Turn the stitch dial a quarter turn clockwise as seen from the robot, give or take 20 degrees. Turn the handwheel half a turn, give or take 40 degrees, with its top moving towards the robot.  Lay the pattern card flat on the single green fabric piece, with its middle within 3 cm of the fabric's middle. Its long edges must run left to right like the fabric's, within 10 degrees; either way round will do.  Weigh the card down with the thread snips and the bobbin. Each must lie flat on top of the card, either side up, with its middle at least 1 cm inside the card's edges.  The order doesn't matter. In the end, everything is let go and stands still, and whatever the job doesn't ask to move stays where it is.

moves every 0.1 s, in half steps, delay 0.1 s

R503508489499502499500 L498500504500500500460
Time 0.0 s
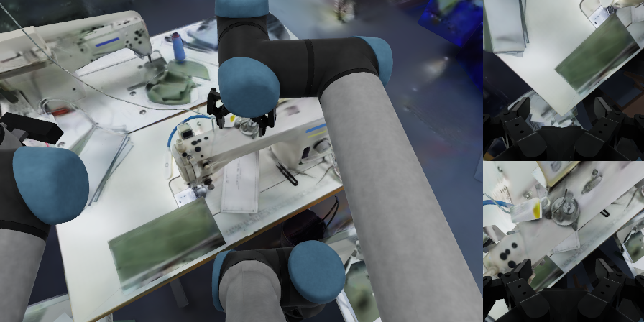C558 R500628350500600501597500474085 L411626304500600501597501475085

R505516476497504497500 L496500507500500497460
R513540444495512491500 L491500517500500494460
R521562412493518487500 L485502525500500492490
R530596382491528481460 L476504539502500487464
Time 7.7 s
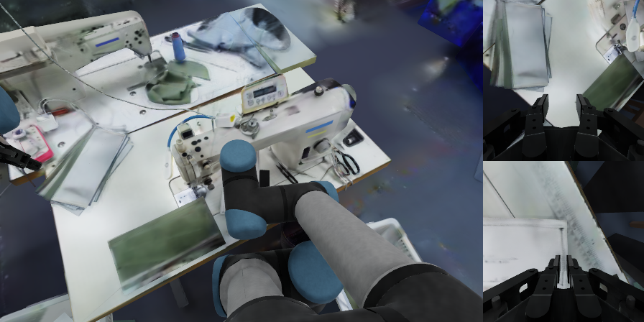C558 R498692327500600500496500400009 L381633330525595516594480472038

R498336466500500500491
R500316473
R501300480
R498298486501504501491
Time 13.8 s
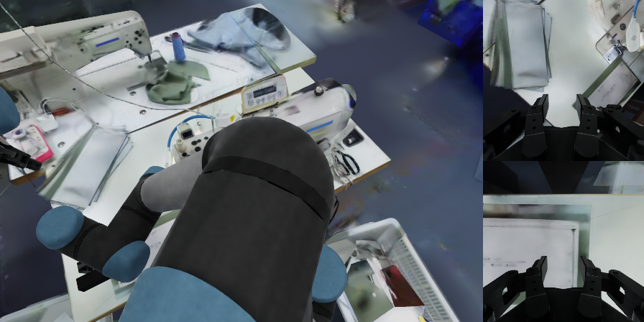C558 R418696292500600499412500453044 L381633330525595516594480472038

R606466532495502491494
R647478535491504487494
R674488534488504487490
R694496529485508487500
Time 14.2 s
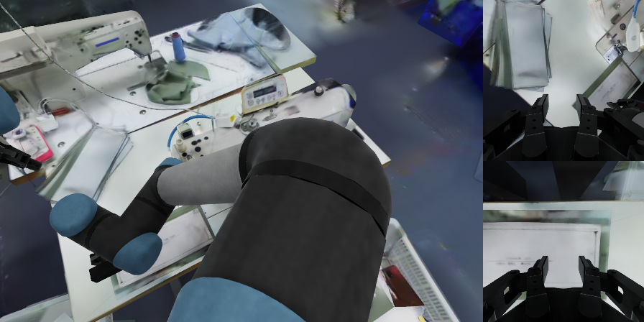C558 R432692296504600497411503454038 L381633330525595516594480472038

R704500525482510489500
R707504526478522494500
R706506527473530500500
R690506533469544510500
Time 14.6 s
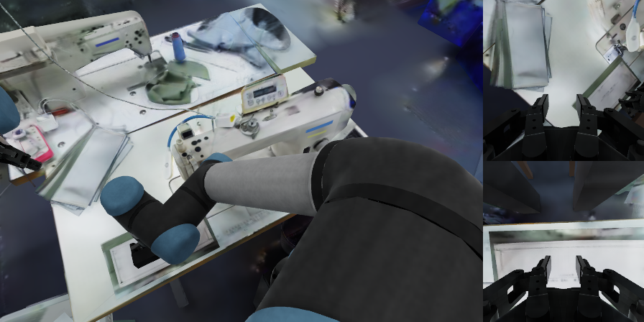C558 R456692300508599489409503459034 L381633330525595516594480472038

R674508540465556519500
R646510536458558531500
R623512533452556539500
R592508529449550553500
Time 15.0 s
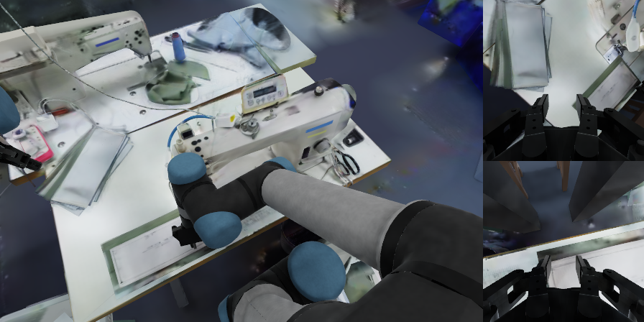C558 R477693305496596473402490480034 L381633330525595516594480472038

R567502528448546565500
R550496536445558567500
R541490547441568563500
R538492558429586550500
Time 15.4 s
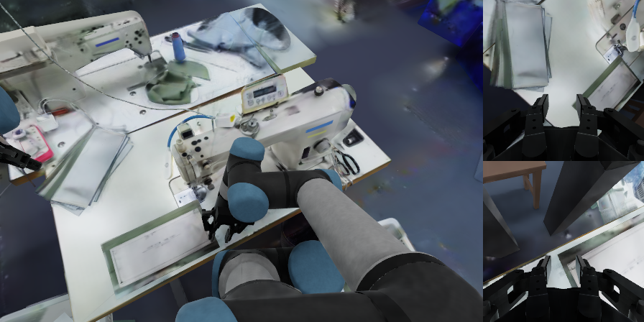C558 R486693308466583456407465506034 L381633330525595516594480472038

R540494566415598538500
R524494579408606536500
R508494591404612538500
R488488610411618545500
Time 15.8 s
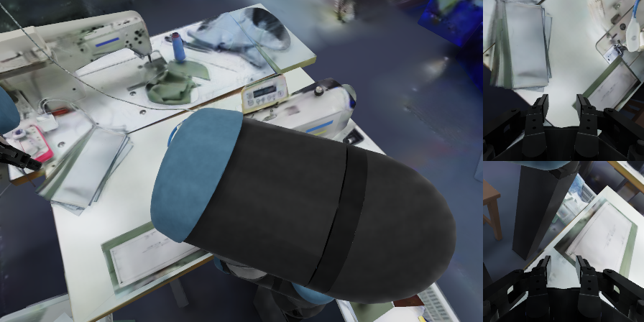C558 R489693316434558452426461555034 L381633330525595516594480472038

R473484629419622551500
R478480655429628556500
R485480675434632556500
R504496683440626547500
